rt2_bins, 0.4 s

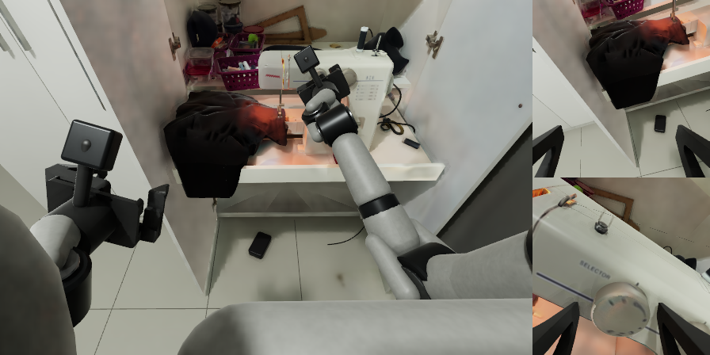R 705 -76 246, 99 -2 -12, 5 -84 54, 61. L 324 255 280, 93 -6 -37, -16 -96 -25, 89. Base. Camera 62 61 558, 69 0 -72, -1 -100 -1

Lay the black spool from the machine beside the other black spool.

0 118 125 132 130 125 126 63 128 128 128 128 128 128 2 128 128 128
